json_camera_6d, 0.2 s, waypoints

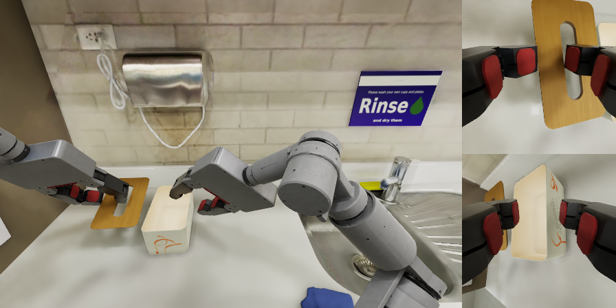R -125 139 669, -57 33 75, 76 56 33, 83. L -395 145 700, 15 50 85, 99 -12 -10, 20. Base. Camera 547, -1 -90 -44
{"right": {"position": [-0.125, 0.139, 0.669], "rotation": [0.315, -0.761, 0.568, 0.760, 0.561, 0.330], "gripper": 0.083}, "left": {"position": [-0.395, 0.145, 0.700], "rotation": [-0.053, -0.855, 0.517, 0.987, -0.123, -0.102], "gripper": 0.020}, "base": [0.000, 0.000, 0.000]}

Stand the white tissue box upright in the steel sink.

{"right": {"position": [-0.128, 0.151, 0.674], "rotation": [0.314, -0.760, 0.569, 0.760, 0.561, 0.330], "gripper": 0.089}, "left": {"position": [-0.395, 0.145, 0.700], "rotation": [-0.053, -0.854, 0.517, 0.987, -0.123, -0.102], "gripper": 0.011}, "base": [0.000, 0.000, 0.000]}
